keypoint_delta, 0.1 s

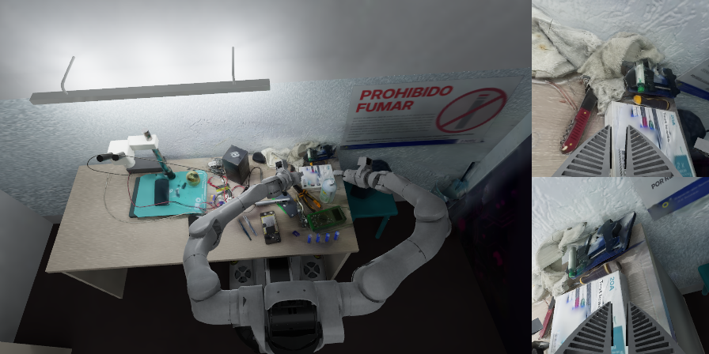R 329 1308 838, -41 71 58, 85 52 -4, 18. L 138 1307 837, 42 67 61, 85 -52 -1, 18. Camera 1367, -2 85 53, 100 2 0

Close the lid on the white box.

R500500500496498500504503499 L500499500502497501494502501
